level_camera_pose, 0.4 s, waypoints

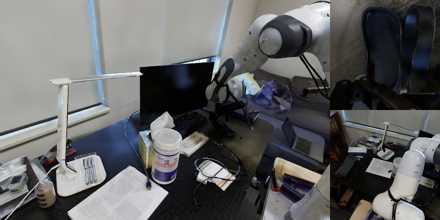R 389 530 879, 19 98 6, -92 20 -32, 88. Camera 596, 4 47 88, 100 -8 0
R597632470519598506408520468088

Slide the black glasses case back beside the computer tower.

R590632466513599504407514467088
